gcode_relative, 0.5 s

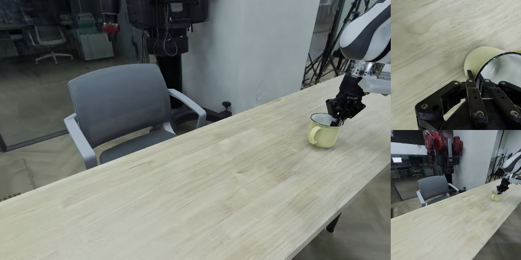R 545 -382 63, 8 14 -99, 46 87 16, 10. Camera 289 396 448, 69 -52 -50, -61 -79 -2

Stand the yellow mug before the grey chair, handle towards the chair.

G91 G1 X22.3 Y51.7 Z32.9 A0.2 B0.2 C-12.2 S0.0
